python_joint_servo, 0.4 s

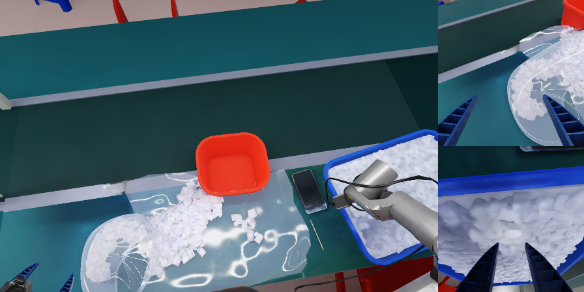R joints -65 -93 88 -93 110 -60 25, 335 -579 122, 7 -40 -91, 100 9 3, 39. L joints 31 25 56 -124 -88 -77 -35, 251 418 207, 76 -31 -57, -40 -92 -4, 102. Camera 142 -36 1115, 42 -7 -90, -16 -99 0
right.servo_j([-1.137, -1.631, 1.533, -1.631, 1.925, -1.040, 0.431])
right.gripper.move(0.039)
left.servo_j([0.537, 0.432, 0.976, -2.163, -1.532, -1.341, -0.605])
left.gripper.move(0.102)

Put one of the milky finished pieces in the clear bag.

right.servo_j([-1.181, -1.710, 1.497, -1.681, 1.833, -1.086, 0.363])
right.gripper.move(0.029)
